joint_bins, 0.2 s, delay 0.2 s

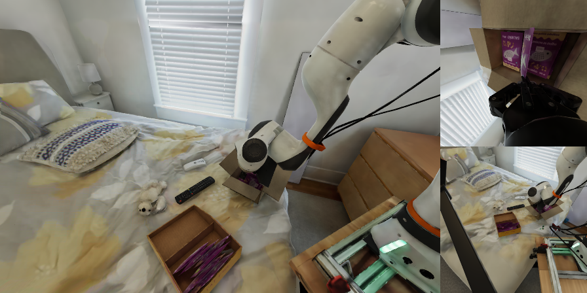R joints 35 30 1 -127 -81 141 71, 497 239 105, 53 -38 -76, -42 67 -62, 6. Camera 26 615 624, 74 -36 -56, -42 -91 4

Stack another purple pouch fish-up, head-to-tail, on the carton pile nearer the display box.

129 128 127 128 128 128 128 1
